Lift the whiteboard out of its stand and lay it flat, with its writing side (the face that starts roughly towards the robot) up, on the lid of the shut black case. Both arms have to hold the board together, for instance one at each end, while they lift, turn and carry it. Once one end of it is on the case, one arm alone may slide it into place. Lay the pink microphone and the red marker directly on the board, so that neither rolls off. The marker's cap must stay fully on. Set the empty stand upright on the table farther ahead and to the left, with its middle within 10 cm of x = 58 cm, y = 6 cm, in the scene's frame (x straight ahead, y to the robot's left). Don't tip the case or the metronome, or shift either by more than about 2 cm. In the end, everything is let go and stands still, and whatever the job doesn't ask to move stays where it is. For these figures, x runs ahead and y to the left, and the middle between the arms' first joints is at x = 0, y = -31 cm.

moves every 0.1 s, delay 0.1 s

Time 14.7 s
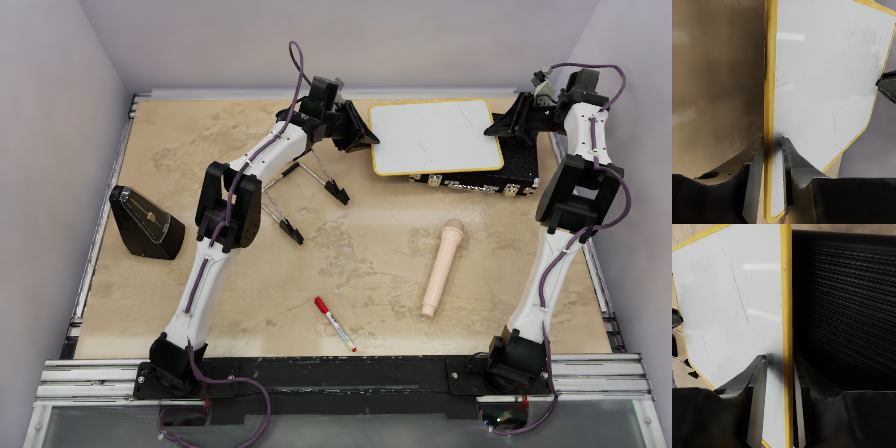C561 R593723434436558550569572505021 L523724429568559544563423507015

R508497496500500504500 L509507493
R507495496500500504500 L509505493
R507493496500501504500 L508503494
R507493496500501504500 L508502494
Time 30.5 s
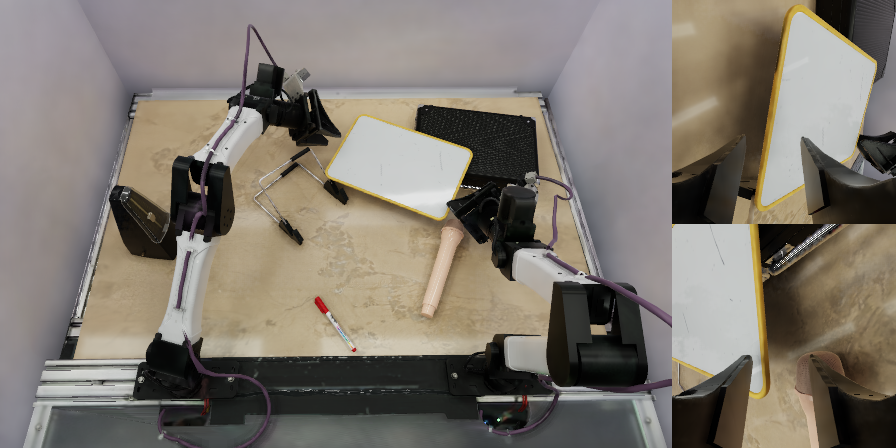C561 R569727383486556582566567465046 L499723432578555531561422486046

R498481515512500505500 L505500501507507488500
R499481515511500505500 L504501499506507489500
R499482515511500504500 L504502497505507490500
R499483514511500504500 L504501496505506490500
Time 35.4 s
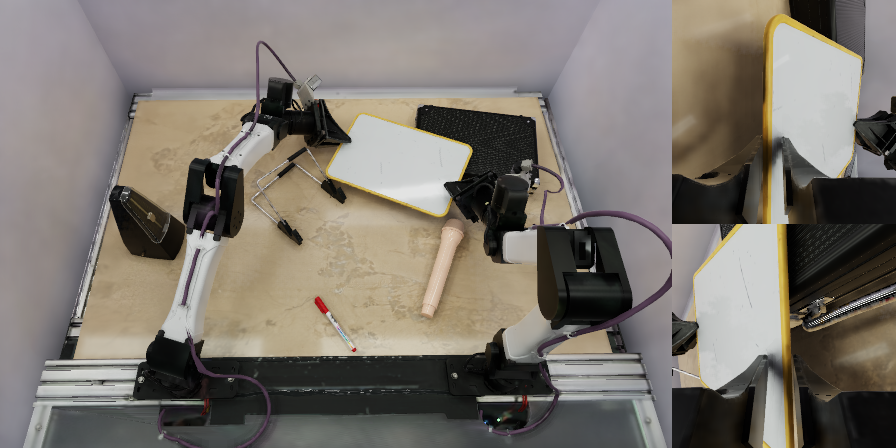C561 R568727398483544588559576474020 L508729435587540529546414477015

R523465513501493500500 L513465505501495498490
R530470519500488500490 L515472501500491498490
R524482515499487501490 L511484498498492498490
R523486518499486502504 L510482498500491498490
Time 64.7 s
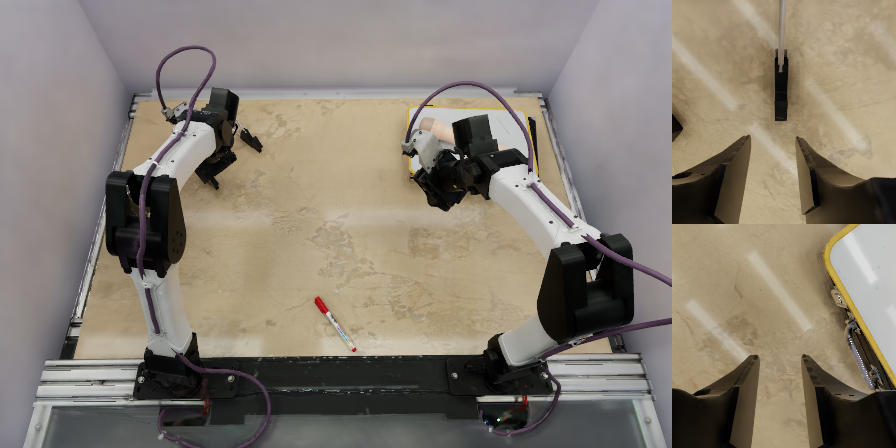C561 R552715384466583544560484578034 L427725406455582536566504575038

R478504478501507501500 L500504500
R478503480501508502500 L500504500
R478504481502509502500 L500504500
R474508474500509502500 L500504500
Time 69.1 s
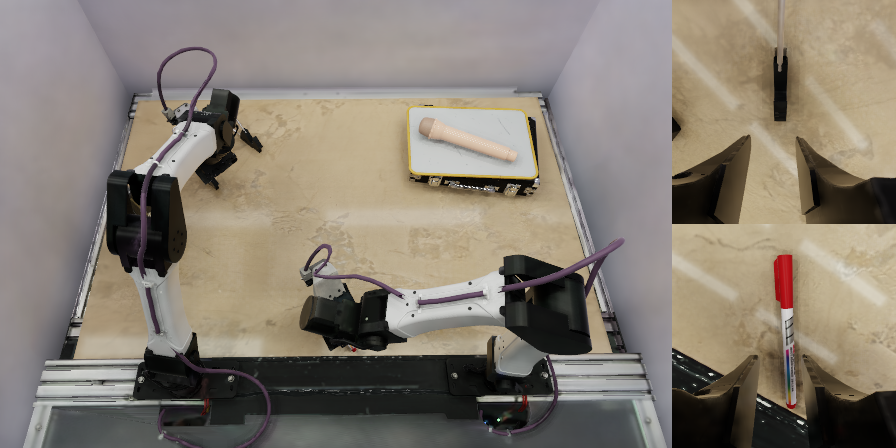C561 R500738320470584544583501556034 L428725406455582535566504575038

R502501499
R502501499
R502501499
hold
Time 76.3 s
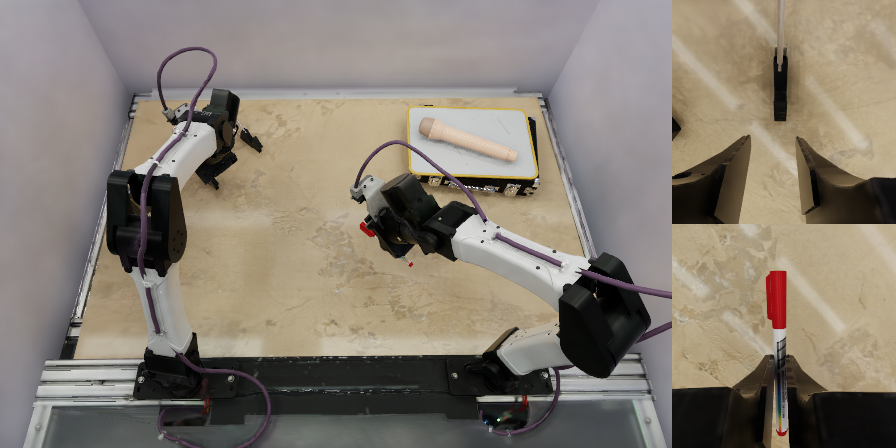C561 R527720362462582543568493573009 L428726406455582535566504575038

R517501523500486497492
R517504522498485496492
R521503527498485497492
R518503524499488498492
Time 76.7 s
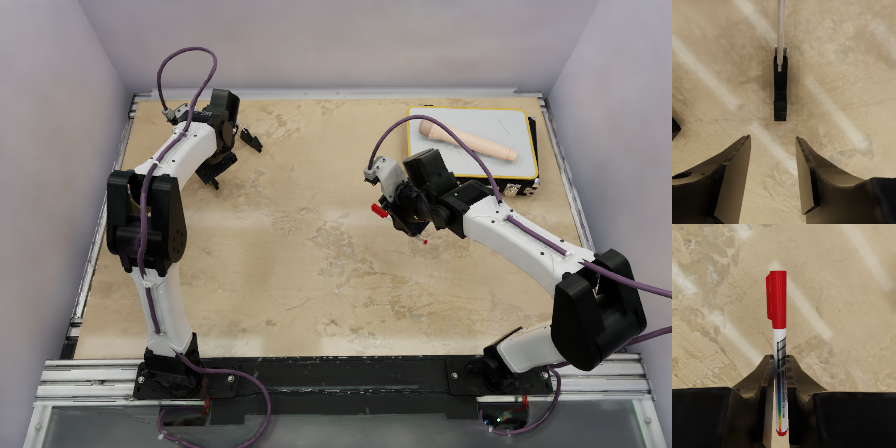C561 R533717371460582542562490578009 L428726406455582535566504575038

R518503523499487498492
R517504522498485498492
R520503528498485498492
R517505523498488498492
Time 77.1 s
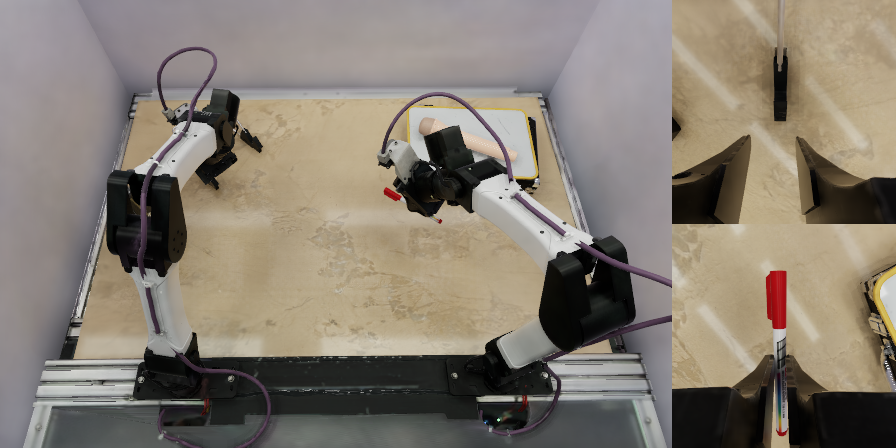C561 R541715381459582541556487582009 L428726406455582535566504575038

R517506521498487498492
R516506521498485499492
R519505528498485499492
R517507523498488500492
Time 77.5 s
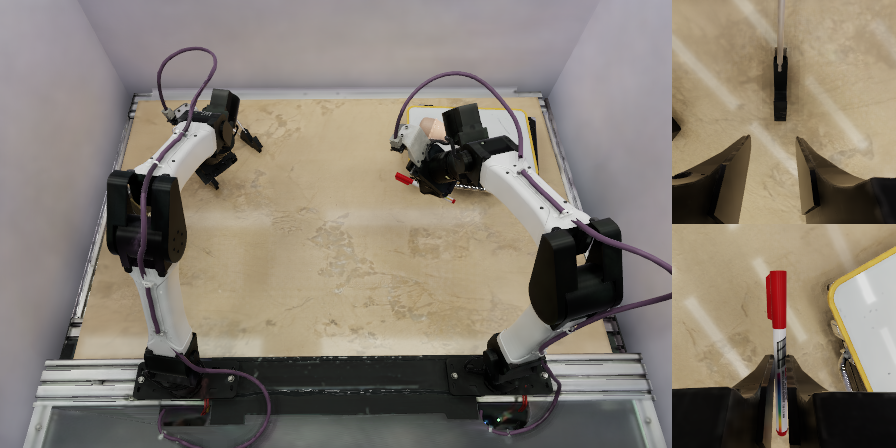C561 R548713391458582539548484586009 L428726406455582535566504575038

R517509521497487499492
R516510520497485500492
R518509526497484500492
R515511520497487500492
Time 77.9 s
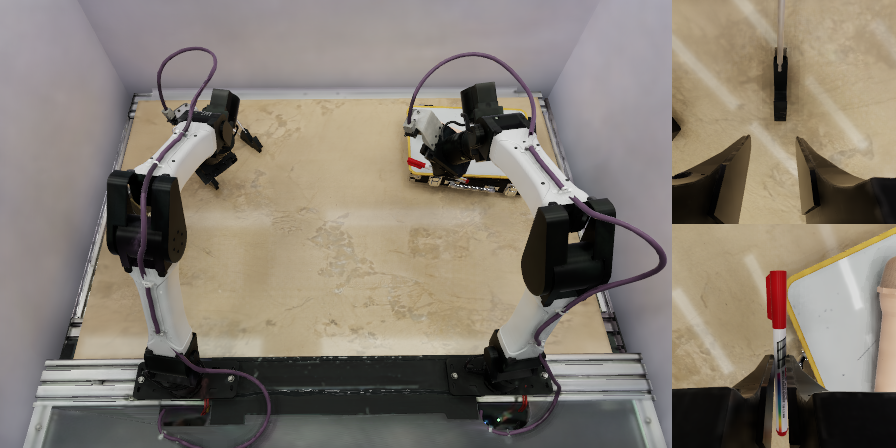C561 R555712401457583537540481589009 L428726406455582535566504575038

R517515518497486500492
R515517518497483500492
R517517525497481500492
R513518518497485501492
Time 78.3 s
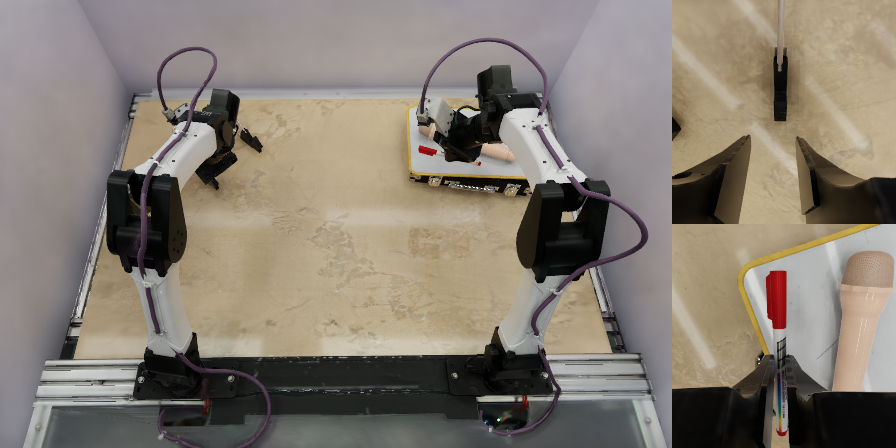C561 R562712411456583534530478593009 L428726406455582535566504575038

R510526510495489501492
R505532502494491502492
R499528502495493503492
R496527501496495504492
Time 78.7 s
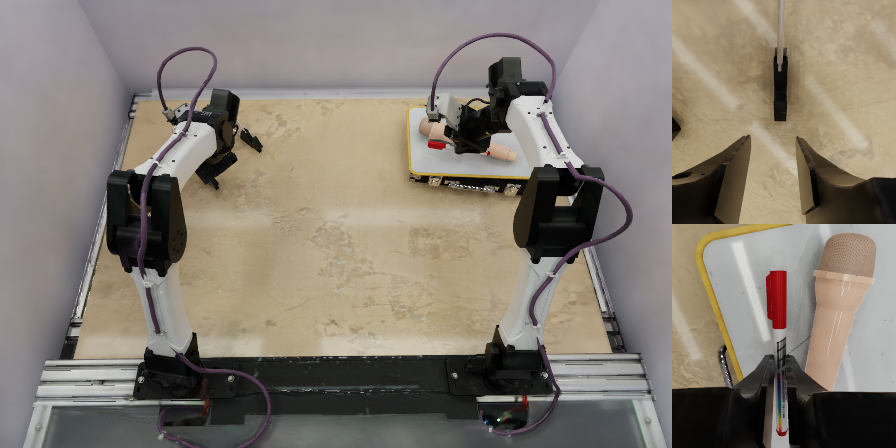C561 R568716417456584531522477595009 L428726406455582535566504575038

R495524497496496504492
R495521497497497504492
R495524496497497504492
R495527495496498504492
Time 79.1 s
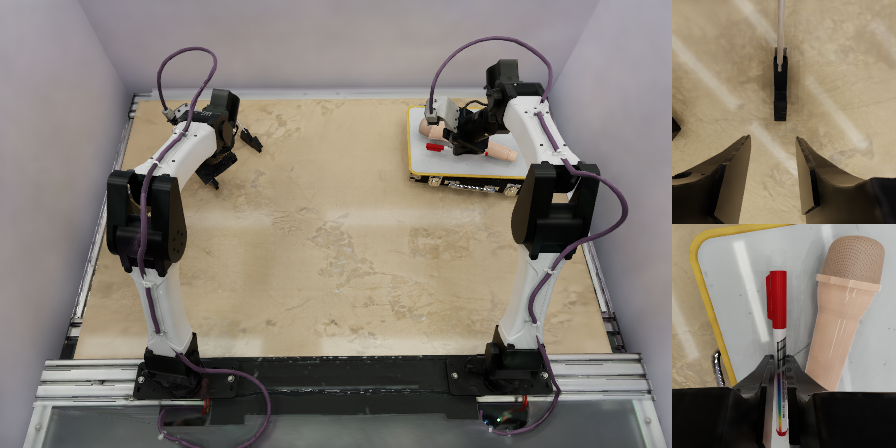C561 R567718418455584530520477595009 L428726406455582535566504575038

R495527494496498504492
R495525495496498504492
R496522496496498504515
R496520495496498504515
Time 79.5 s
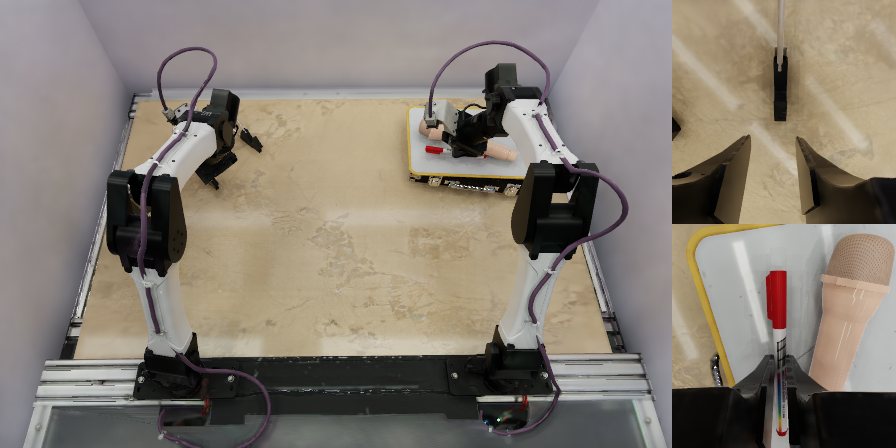C561 R567720418455584530520477595009 L428726406455582535566504575038

R495520495496498504514
R495520494495498504500
R495520494495498504500
R495520493495498504500
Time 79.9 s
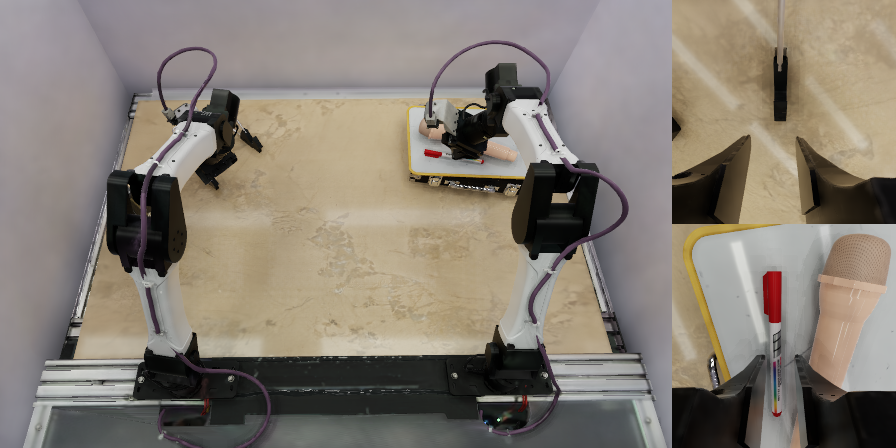C561 R567720418455584530519476595023 L428726406455582535566504575038

R496519494495499504500
R499504490496499503500
R502486489
R506465484500500500511
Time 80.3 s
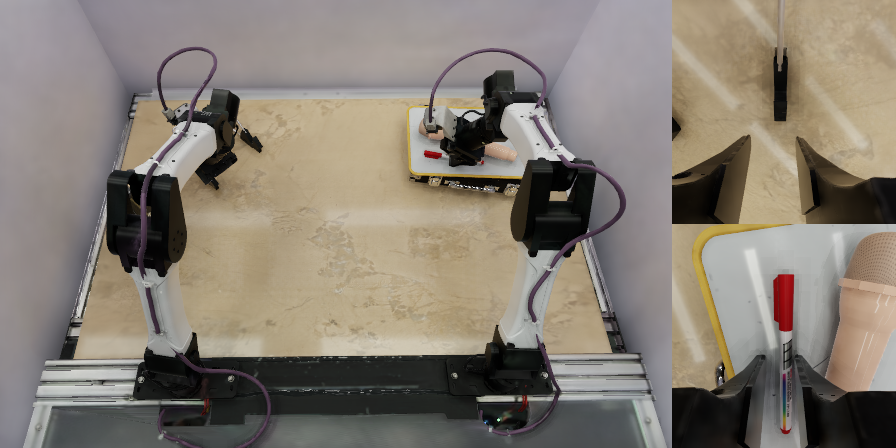C561 R567725417452584526519481596023 L428726406455582535566504575038

R509449477500500499511
R510441476501500499508
R509434479503500499500
R505445486504500499500
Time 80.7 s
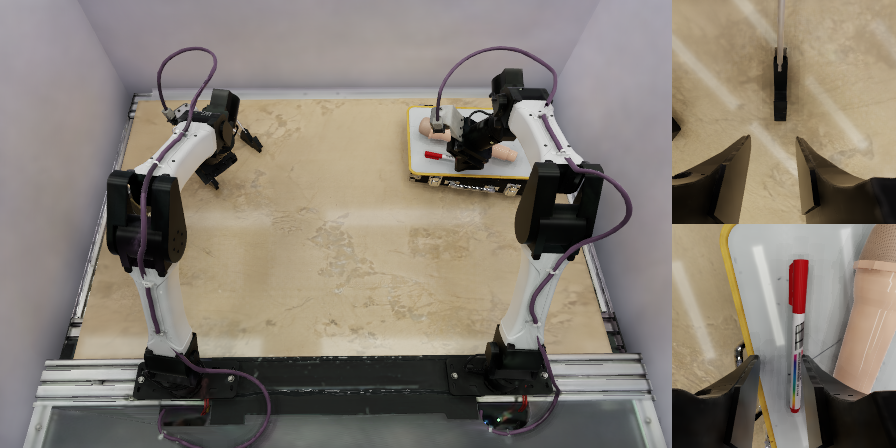C561 R569719412452584523519485597033 L428726406455582535566504575038

R501461489503500499500
R499475491
R498480493
R499480495
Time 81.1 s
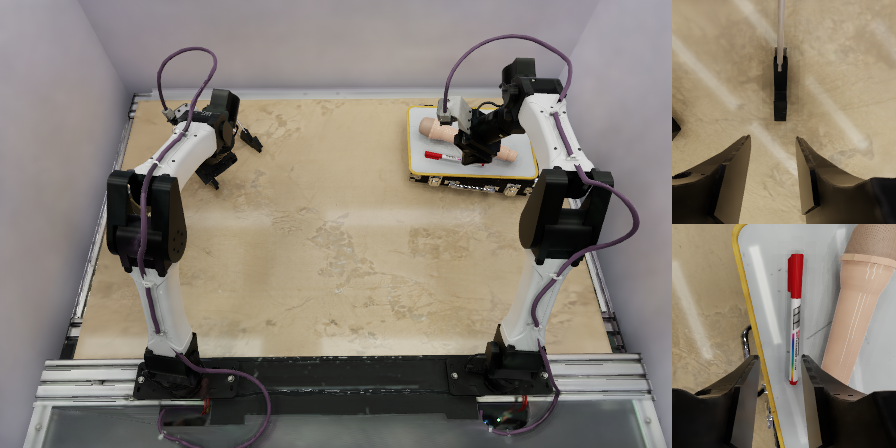C561 R570713410452584524520484597033 L428726406455582535566504575038

R499480496
R499480497503499499500
R500481499504500499500
R500487500503500499500
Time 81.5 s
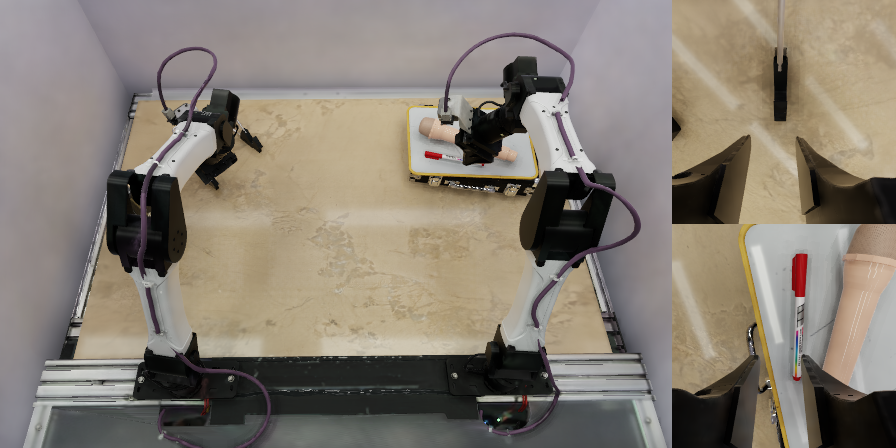C561 R570710409452584524520483597033 L428726406455582535566504575038

R501496500
R501504501
R501507501
R501507501
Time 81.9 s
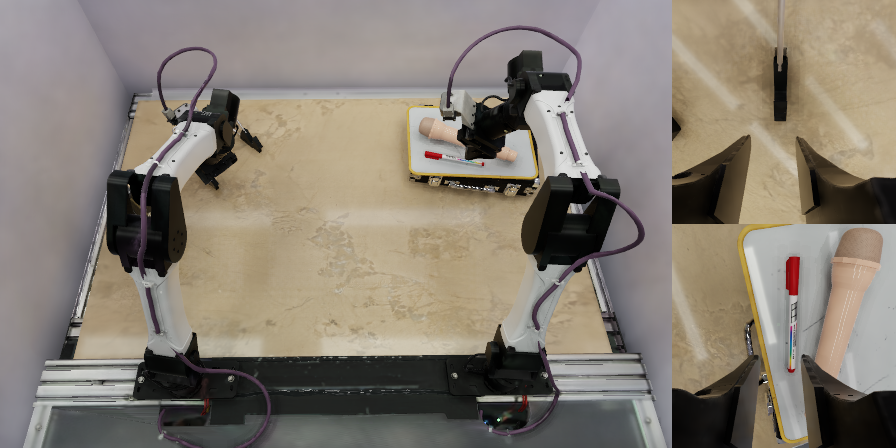C561 R570706409452584527519480596033 L428726406455582535566504575038

R501507501
R501507501
R501507501
R501506501
R501506501
R501506501
R500505501
R500503501
hold
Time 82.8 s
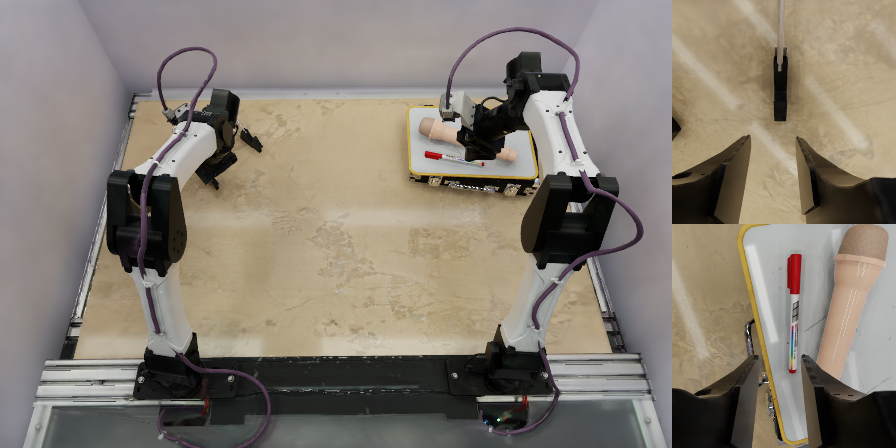C561 R571707409452584526519482596033 L428726406455582535566504575038

hold
hold
hold
hold
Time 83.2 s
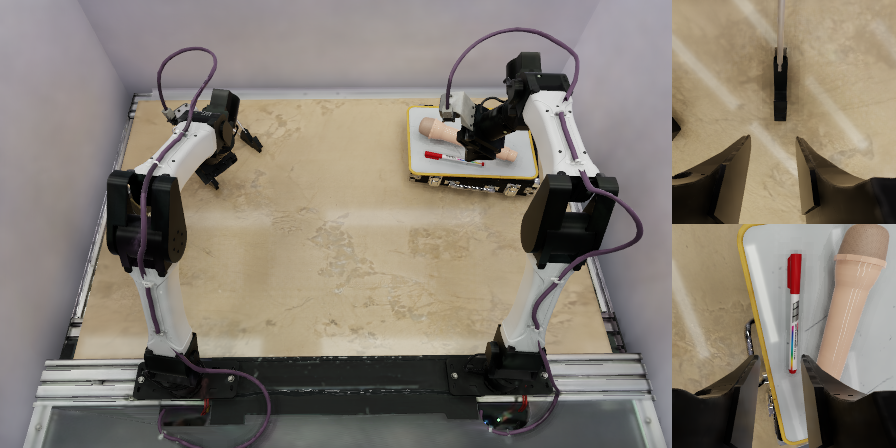C561 R571707409452584526519482596033 L428726406455582535566504575038

hold
hold
hold
hold
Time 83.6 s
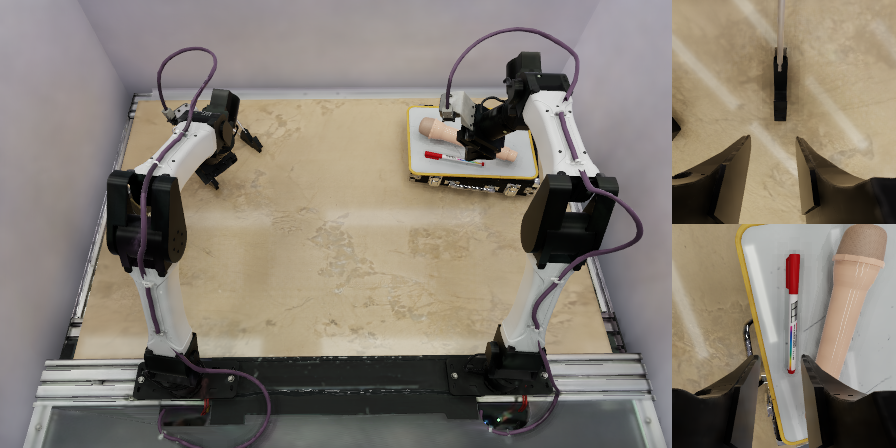C561 R571707409452584526519481596033 L428726406455582535566504575038

hold
hold
hold
hold
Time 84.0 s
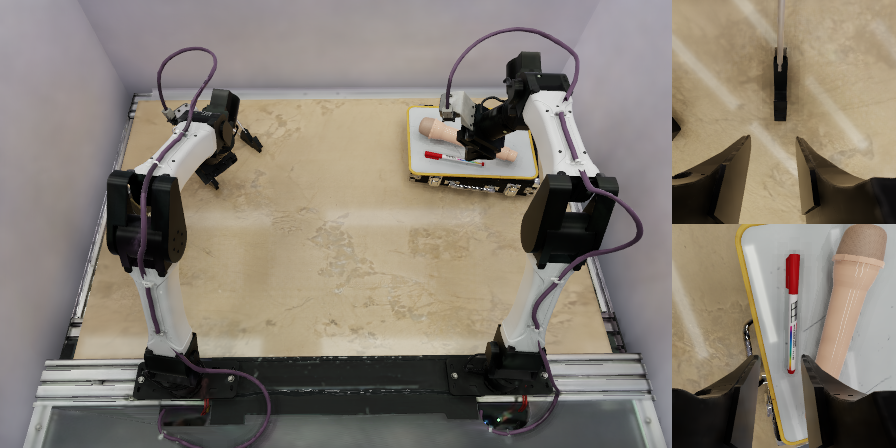C561 R571707409452584526519481596033 L428726406455582535566504575038

done
